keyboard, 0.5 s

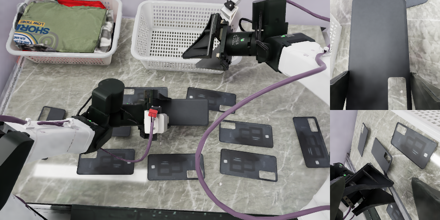R 84 510 418, -85 39 34, 49 82 29, 86. L 11 612 305, 94 29 17, 0 51 -86, 76. Camera 702, 0 89 46, 100 0 0

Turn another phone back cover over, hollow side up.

R> d5 r11 s48 k16 q7 j10 L> a11 r53 s16 i29 e2 l5 x13
